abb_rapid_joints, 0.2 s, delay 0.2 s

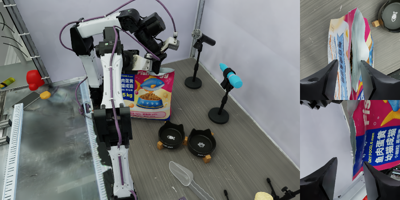R joints 76 115 133 -67 27 101, 159 182 325, 56 48 -67, -32 -62 -71, 45. L joints -29 86 101 -69 0 0, 296 144 295, 51 -29 -81, -48 -88 1, 34. Camera 8 -529 843, 24 65 -72, 94 -34 0
T_ROB_R: MoveAbsJ [76.5,114.7,132.8,-66.8,26.6,100.6], vmax, fine, tool0;
T_ROB_R: g_MoveTo 44.7;
T_ROB_L: MoveAbsJ [-28.5,85.6,100.7,-69.2,0.1,0.3], vmax, fine, tool0;
T_ROB_L: g_MoveTo 34.4;

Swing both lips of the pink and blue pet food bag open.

T_ROB_R: MoveAbsJ [75.9,113.9,128.6,-62.1,26.0,99.7], vmax, fine, tool0;
T_ROB_R: g_MoveTo 44.2;
T_ROB_L: MoveAbsJ [-19.5,86.1,102.5,-68.8,7.3,4.7], vmax, fine, tool0;
T_ROB_L: g_MoveTo 29.4;
